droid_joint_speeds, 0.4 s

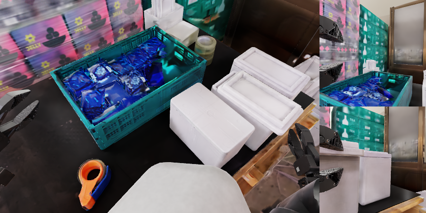R joints 87 -26 -28 -127 -158 -22 54, 113 -621 170, 76 -64 0, 0 -1 -100, 35. L joints -100 45 -116 -70 -4 -39 24, 620 57 361, 42 -91 0, 0 0 -100, 42. Camera 105 -3 804, 48 -37 -79, -61 -79 0

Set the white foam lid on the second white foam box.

[-0.15, -0.02, 0.01, -0.07, 0.06, -0.15, -0.15, 0.61, 0.00, 0.00, 0.00, 0.00, 0.00, 0.00, 0.00, 0.54]
